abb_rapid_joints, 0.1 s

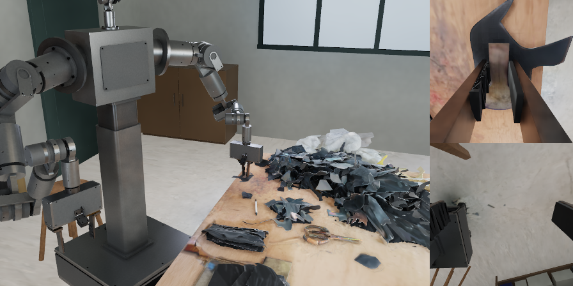R joints 120 -59 -71 -102 10 139 -8, 475 -543 210, -1 -3 -100, -1 -100 3, 96. L joints 91 52 -60 -109 -27 93 26, 352 511 25, 0 0 -100, -98 -20 0, 17. Torso joints 102. Base. Camera 1464 -1104 910, -59 73 -34, 77 63 0
T_ROB_R: MoveAbsJ [120.4,-58.9,-71.3,-101.7,9.7,139.4,-7.5], vmax, fine, tool0;
T_ROB_R: g_MoveTo 95.8;
T_ROB_L: MoveAbsJ [91.2,52.1,-60.2,-108.8,-27.1,93.0,26.3], vmax, fine, tool0;
T_ROB_L: g_MoveTo 16.9;
Set_torso [102.0];
Set_base [0.0,0.0,0.0];

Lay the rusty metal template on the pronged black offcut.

T_ROB_L: MoveAbsJ [91.3,52.2,-60.1,-108.0,-26.9,92.3,26.5], vmax, fine, tool0;
T_ROB_L: g_MoveTo 10.0;
